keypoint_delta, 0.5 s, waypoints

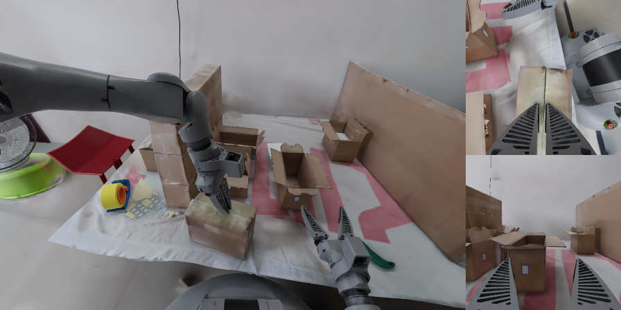R 307 537 388, 4 0 100, 100 0 -4, 119. L -17 500 365, 25 96 -8, -30 -1 -96, 12. Base. Camera 669, 0 62 79, 100 -1 0

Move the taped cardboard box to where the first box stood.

R500500500495499500504500500 L493496503497500495501500503 B500500500
